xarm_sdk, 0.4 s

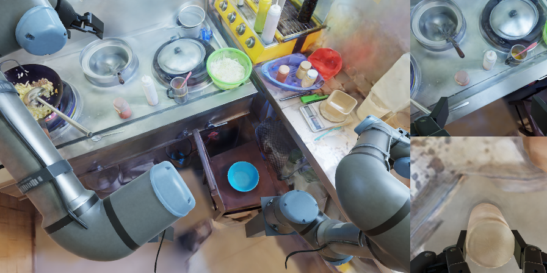R 149 -693 79, 0 0 -100, -18 -98 0, 50. L 439 341 546, 46 -5 -89, -9 -100 1, 88. Camera -134 25 999, 46 -2 -89, -5 -100 -1
right.set_servo_cartesian([148.6, -692.8, 78.8, -179.9, -0.1, -10.2])
right.set_gripper_position(486)
left.set_servo_cartesian([439.3, 340.6, 546.1, 179.7, -27.4, -5.2])
left.set_gripper_position(850)

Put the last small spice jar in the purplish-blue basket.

right.set_servo_cartesian([149.3, -692.5, 93.9, -179.9, -0.1, -10.3])
right.set_gripper_position(99)
left.set_servo_cartesian([439.4, 340.5, 546.1, 179.6, -27.5, -5.2])
